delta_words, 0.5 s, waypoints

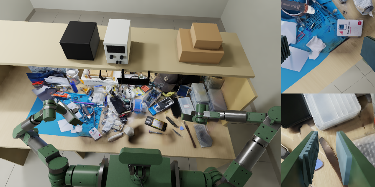R 387 1095 528, 10 88 46, 98 1 -22, 21. L -385 1003 471, 17 97 16, 72 -1 -69, 86. Camera 1195, 2 83 56, 100 -3 0

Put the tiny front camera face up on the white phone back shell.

R close 1 L left 60 down 52 near 17 tipnear 3 cw 3 tipright 8
